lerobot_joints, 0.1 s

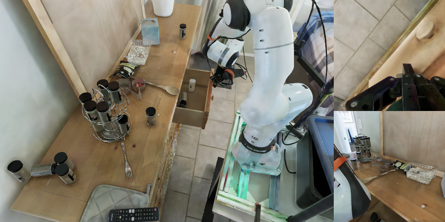R joints -47 33 -13 -129 49 157 -62, 245 -451 153, 15 5 -99, 65 75 14, 0. Camera 169 579 1074, 24 -60 -77, -93 -37 0
{"j1.pos": -46.6, "j2.pos": 33.3, "j3.pos": -13.2, "j4.pos": -128.9, "j5.pos": 49.4, "j6.pos": 157.2, "j7.pos": -61.8, "grip.pos": 0}

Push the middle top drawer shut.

{"j1.pos": -50.8, "j2.pos": 35.2, "j3.pos": -6.5, "j4.pos": -124.8, "j5.pos": 51.1, "j6.pos": 155.4, "j7.pos": -73.2, "grip.pos": 0}
